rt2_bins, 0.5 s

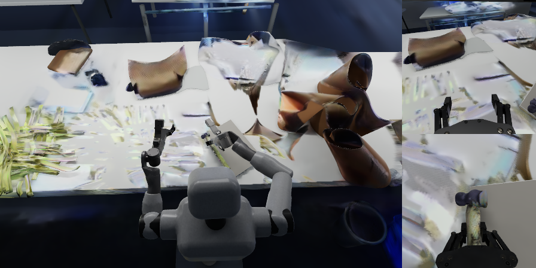R 567 -20 71, 49 27 -83, 48 -88 0, 24. L 572 231 245, 95 -14 -29, -15 -99 0, 72. Camera -177 43 1282, 55 -1 -83, -2 -100 -1

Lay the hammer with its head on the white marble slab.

0 141 88 129 127 128 127 255 128 128 128 128 128 128 0
